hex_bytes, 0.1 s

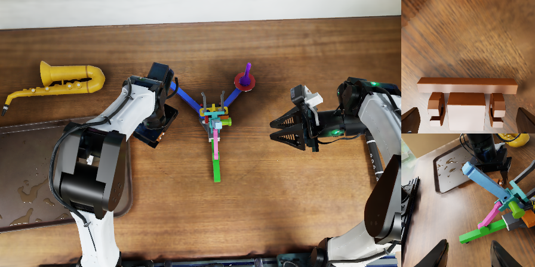R 169 693 275, -94 34 2, 16 37 92, 34. L -115 864 337, 0 100 0, 51 -1 86, 75. Camera 890, 0 93 36, 100 0 0

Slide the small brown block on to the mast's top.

800800800800800800A117FC7FE821800800800305
